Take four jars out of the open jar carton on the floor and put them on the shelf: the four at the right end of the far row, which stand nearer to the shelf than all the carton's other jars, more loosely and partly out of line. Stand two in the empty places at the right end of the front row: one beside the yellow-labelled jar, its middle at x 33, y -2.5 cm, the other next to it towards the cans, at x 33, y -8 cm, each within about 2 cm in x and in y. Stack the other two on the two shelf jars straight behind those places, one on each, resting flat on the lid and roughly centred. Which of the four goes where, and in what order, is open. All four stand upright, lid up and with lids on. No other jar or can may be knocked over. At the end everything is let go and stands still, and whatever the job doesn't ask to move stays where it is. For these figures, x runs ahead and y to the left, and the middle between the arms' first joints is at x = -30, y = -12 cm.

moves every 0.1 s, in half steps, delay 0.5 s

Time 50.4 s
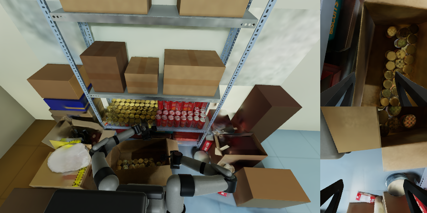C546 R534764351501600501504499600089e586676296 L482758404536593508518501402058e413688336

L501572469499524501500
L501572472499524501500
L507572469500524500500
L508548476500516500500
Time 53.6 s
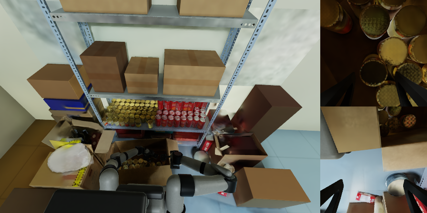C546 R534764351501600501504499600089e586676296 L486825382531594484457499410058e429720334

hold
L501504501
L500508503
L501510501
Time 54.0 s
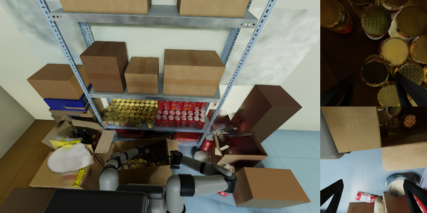C546 R534764351501600501504499600089e586676296 L486824382531594485457499410058e429720334

L503508500
L504508502
L504510502
L503510500
L503508500
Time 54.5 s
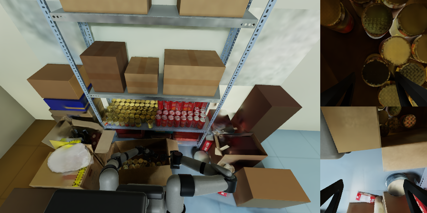C546 R534764351501600501504499600089e586676296 L486825383531594485457500410058e430720334

L501508501
L501508501
L503510500
L503508497
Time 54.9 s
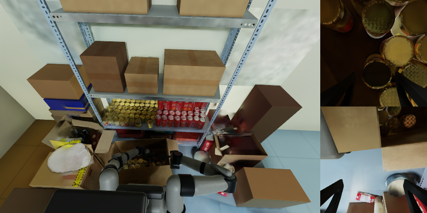C546 R534764351501600501504499600089e586676296 L486828383531594485457499410058e432722334

L501508499
L501510499
L503510500
L504508499
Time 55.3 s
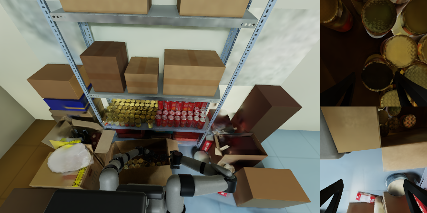C546 R534764351501600501504499600089e586676296 L486829383531594485457500410058e433723334

L503504500500500500471
L501500501500500500471
L501500501500500500482
L500500500500500500482
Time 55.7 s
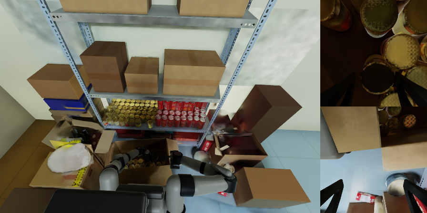C546 R534764351501600501504499600089e586676296 L486831383531594485457500410058e435723334

L500500500500500500482
hold
hold
hold
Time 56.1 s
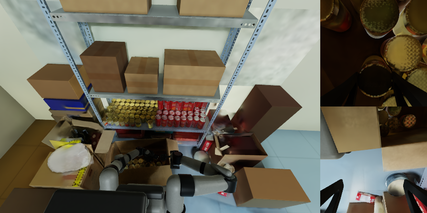C546 R534764351501600501504499600089e586676296 L486832383531594485457500410049e436724334

hold
L503492506
L504486510
L506466519
L512444527
L510414532503492500490
L503400524501484501490
L496386520501480501490
L484382523501476504490
L488376525503474503490
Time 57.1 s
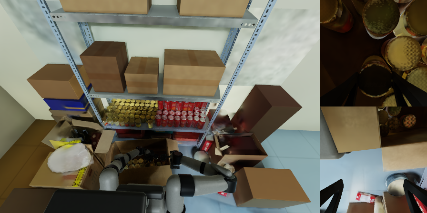C546 R534764351501600501504499600089e586676296 L488827385531594484457499410049e433721335

L492374527503474500490
L488376528503470500490
L480378532501466501490
L469382540503462503490e466452493
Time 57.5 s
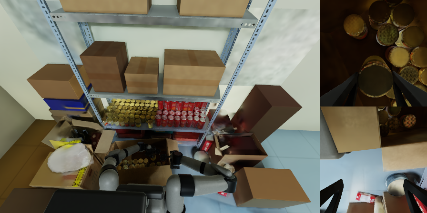C546 R534764351501600501504499600089e586676296 L490806387533594488469499405049e424711336

L466384543504460502490e469458493
L465394538503460500490
L462400535500460500490
L465398538501460501490
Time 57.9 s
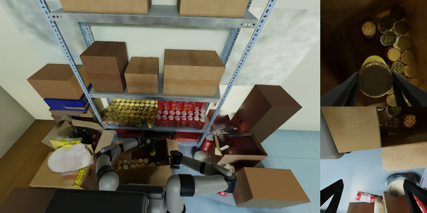C546 R534764351501600501504499600089e586676296 L489783391534594494489498401049e416699336

L465396538503460500490
L467400547503462500490
L464406558501460501490
L472436570501468501490
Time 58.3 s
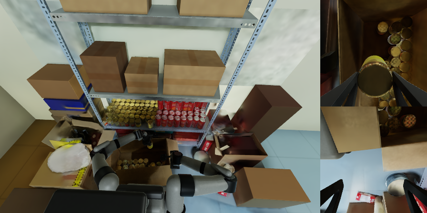C546 R534764351501600501504499600089e586676296 L483762398534594504517498401049e412691336

L487460569501478499490
L496474564501484499490
L500476544500490497490
L504480540501494499490
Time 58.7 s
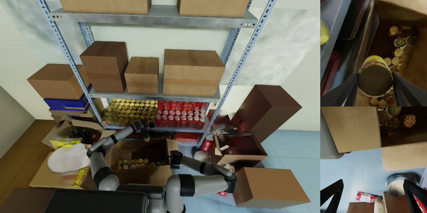C546 R534764351501600501504499600089e586676296 L476746406531594513541499409049e411686336

L504488540
L506492538501496499490
L504490531
L509490524
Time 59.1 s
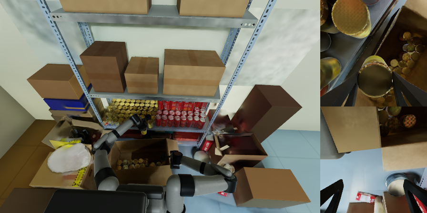C546 R534764351501600501504499600089e586676296 L470739420527594519557500418049e419683340

L508488520501500499490
L505488517
L506490516
L505490514501500499490
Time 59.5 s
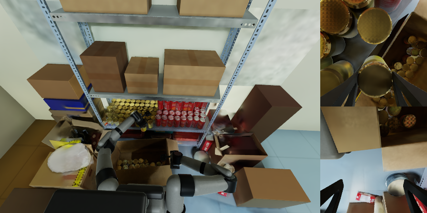C546 R534764351501600501504499600089e586676296 L469739427526594520560500420049e425681342

L505490512
L505488512501500499490
L505488512
L505490509
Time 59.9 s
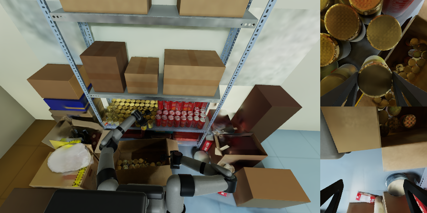C546 R534764351501600501504499600089e586676296 L469739430526594520560500420049e428680343

L507490505
L506490503
L506488503
L504490502
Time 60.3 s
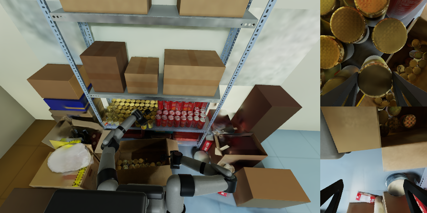C546 R534764351501600501504499600089e586676296 L469739432526594520561500421049e431680344

L504492502
hold
hold
L501498504
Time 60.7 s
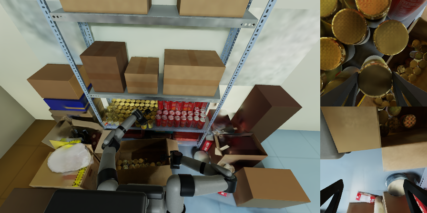C546 R534764351501600501504499600089e586676296 L469739432526594520561500421049e431680344

L502502509
L502502511
L503504506
L504502504
L502502509
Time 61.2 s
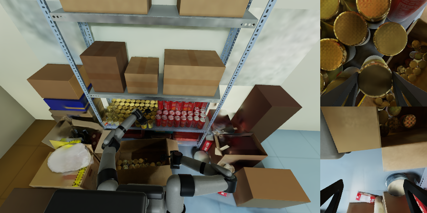C546 R534764351501600501504499600089e586676296 L470738433527594520561500420049e432679344

L501504510499498499490
L503502506
L504504504
L504506507
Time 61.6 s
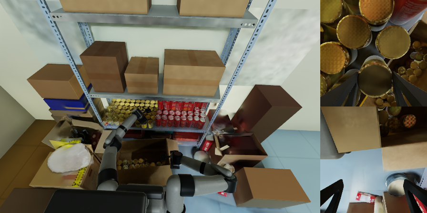C546 R534764351501600501504499600089e586676296 L470739434527594521561500420049e434679344

L504508507
L503506503
L503508500
L500510500
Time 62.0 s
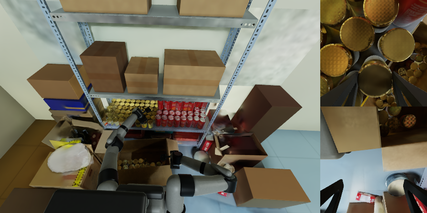C546 R534764351501600501504499600089e586676296 L470739436527594520561499421049e437679345

L500514500
L500514500
L500514500
L500514500
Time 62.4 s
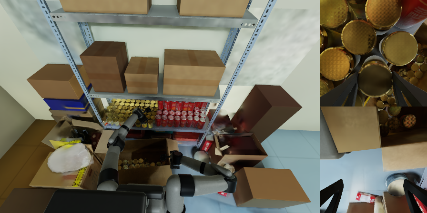C546 R534764351501600501504499600089e586676296 L471740437527594521561500421049e439679345

L499514499
L497510500
L496508501
L496506501
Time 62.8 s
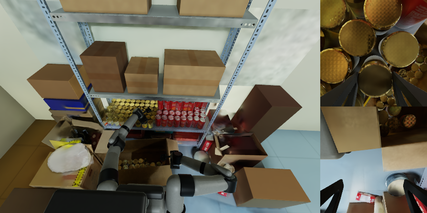C546 R534764351501600501504499600089e586676296 L471742437528594520561499421049e439680345

L497506500
L497508500
L497506500
L497506500
L499504499
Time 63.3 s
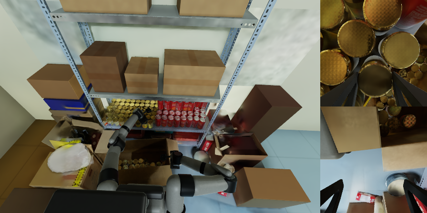C546 R534764351501600501504499600089e586676296 L471742437528594520561499421049e439680345

L499504499
L499504499
L499504499
L499504499
L499502499500500500514
L499502499500500500510
L499504499500500500508
L504496499
L504492502
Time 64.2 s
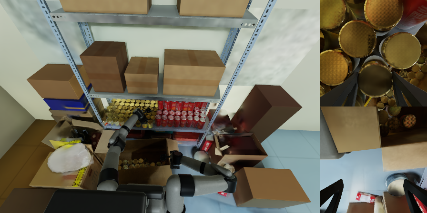C546 R534764351501600501504499600089e586676296 L471742437528594521561500421049e439680345

L499494501
L499496501
L499496501
hold
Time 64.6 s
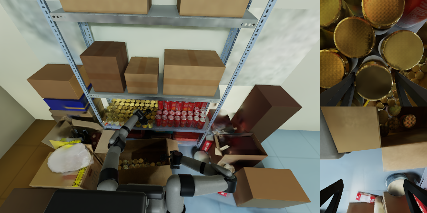C546 R534764351501600501504499600089e586676296 L472744437528594520561499421058e439681346

hold
hold
hold
L494492497
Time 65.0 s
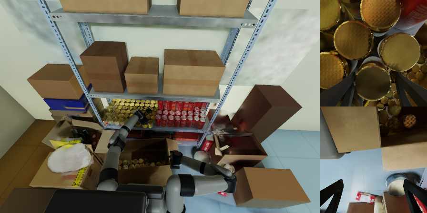C546 R534764351501600501504499600089e586676296 L472743437528594521560499420058e439681345

L492484494
L485468489
L482458487
L484468463503504497500
L490484439505508493500
L486500450503506494500
L482522451500502494500
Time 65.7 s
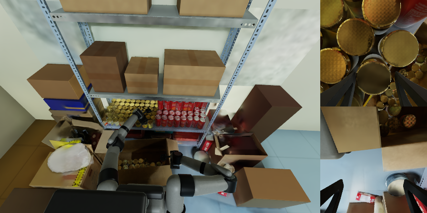C546 R534764351501600501504499600089e586676296 L471741436528594520561499421058e436680345

L498528442503506492500
L513530428503510489500
L516542447505508490500
L521556461503506492500
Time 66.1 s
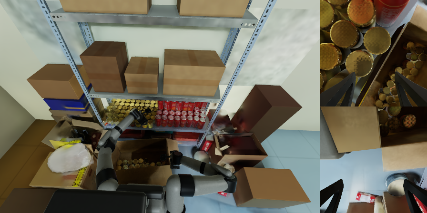C546 R534764351501600501504499600089e586676296 L471734427534592521556499417058e422680341

L531564466503508492500
L538562468505508490500
L541562473505508490500
L539568475503508492500
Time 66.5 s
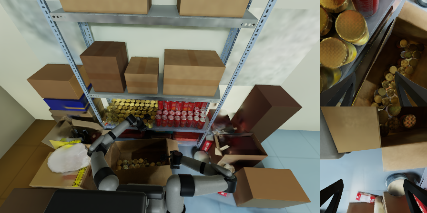C546 R534764351501600501504499600089e586676296 L473739415539589522551499414058e411687336

L526544484500504494500
L527538486503504494500
L536544486505506493500
L548558478505510490500
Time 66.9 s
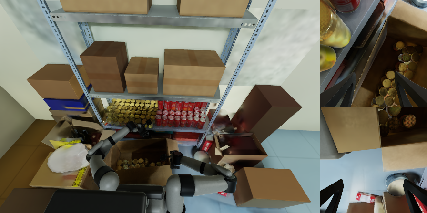C546 R534764351501600501504499600089e586676296 L478751410545586523548499412058e407695333

L532546479500506494500
L529540484503504494500
L534544487506504495500
L543560479506508492500
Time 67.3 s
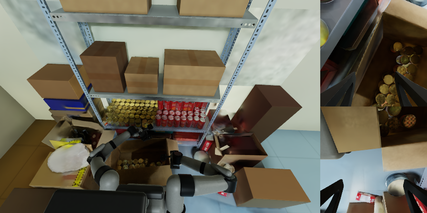C546 R534764351501600501504499600089e586676296 L483760407549584523545499411058e407702332

L528548480500506494500
L525542485500504494500
L533544489505504493500e516542491
L546558479506506492500e520552487
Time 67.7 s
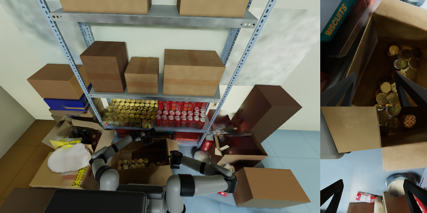C546 R534764351501600501504499600089e586676296 L489768404553582523541499409058e409708331

L531548477500504494500
L526542484500504494500
L532546490505504493500
L542560480505506493500
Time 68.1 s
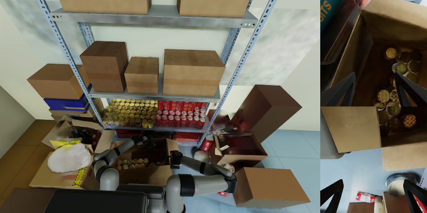C546 R534764351501600501504499600089e586676296 L494778401557579522537499407058e411714330

L529546479500504494500
L527542486502504496500
L530548494504504496500
L540562485503504494500
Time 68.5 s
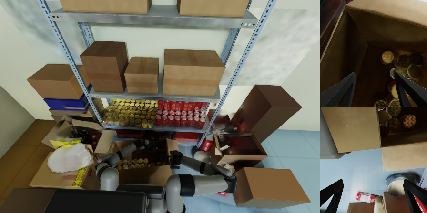C546 R534764351501600501504499600089e586676296 L500787398560577522535499406058e414721328

L529544481499502496500
L528544483499502496500
L529552490503504494500
L533560489503504494500
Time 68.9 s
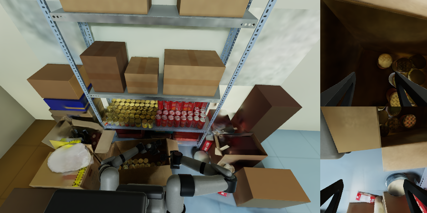C546 R534764351501600501504499600089e586676296 L504797395562576521532500405058e418726327

L525544483
L526532487
L524526494
L524526494
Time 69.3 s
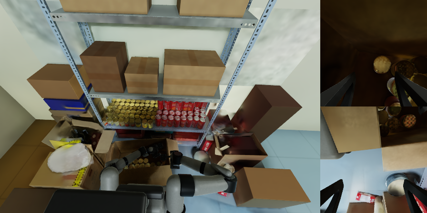C546 R534764351501600501504499600089e586676296 L508807393564574521531500405058e423731326

L519526488499502496500
L514520492
L513514493
L514512495
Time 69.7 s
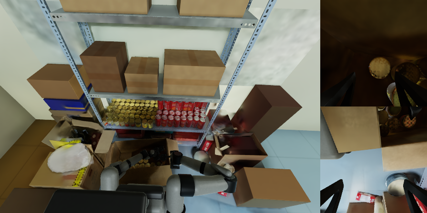C546 R534764351501600501504499600089e586676296 L512816391564574521530501405058e429735324

L513508496
L512508495500504497500
L512508495
L510510496
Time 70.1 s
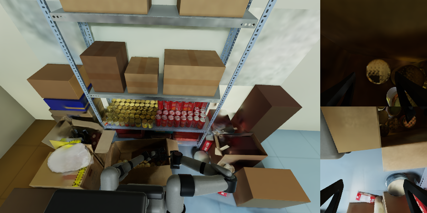C546 R534764351501600501504499600089e586676296 L514821390565573521530500405058e433737324

L510506496
L510502496
L507500496
L506500497
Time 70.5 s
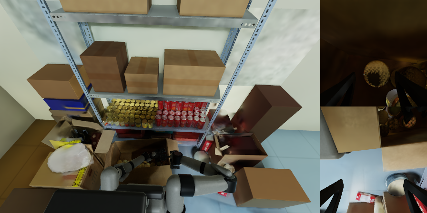C546 R534764351501600501504499600089e586676296 L515823389565573520529500404058e435737324

L507500496
L506500497
L503500497
hold
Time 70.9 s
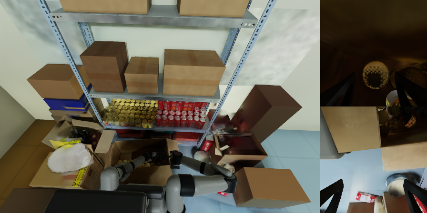C546 R534764351501600501504499600089e586676296 L516824389565573520529500404058e436738324

hold
L503502500
L504506502
L506510500
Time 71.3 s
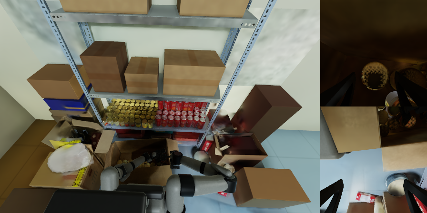C546 R534764351501600501504499600089e586676296 L516824389566573520528500404058e437738324

L507508499
L506508500
L504510502
L503510500
L504508499
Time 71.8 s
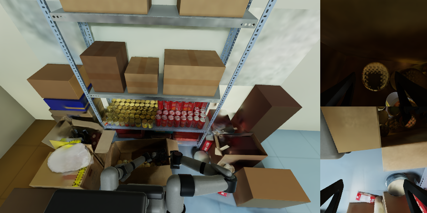C546 R534764351501600501504499600089e586676296 L516825389566573520528500404058e438738324

L504508499
L503510500
L501512499
L501510499
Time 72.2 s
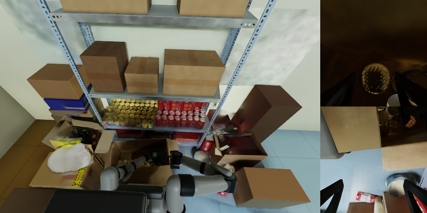C546 R534764351501600501504499600089e586676296 L517827390566572520528500404058e440738324

L501508499
L503508500
L501510499
L503510497
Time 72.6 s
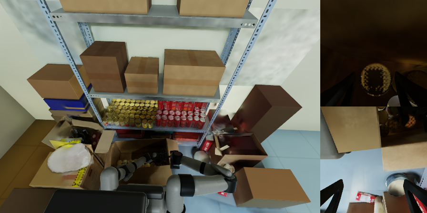C546 R534764351501600501504499600089e586676296 L517829390566572520528500404058e442738325

L503506497499500499472
L503500500501500499472
L501498501501500499481
L501498501500500500481
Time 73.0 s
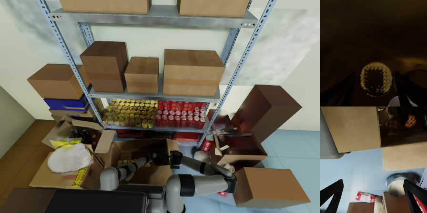C546 R534764351501600501504499600089e586676296 L517831390566573520528500404058e444738325

L499500501500500500481
hold
hold
hold
